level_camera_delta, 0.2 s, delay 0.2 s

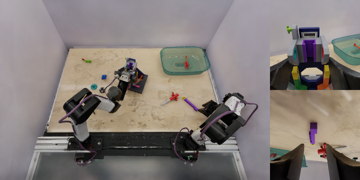R 426 887 358, -18 97 18, -73 -1 -69, 46. L -27 735 547, 32 -31 90, 94 2 -33, 71. Camera 954, 0 87 48, 100 0 0

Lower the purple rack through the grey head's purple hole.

R497528505501500499501 L500500500500500500499
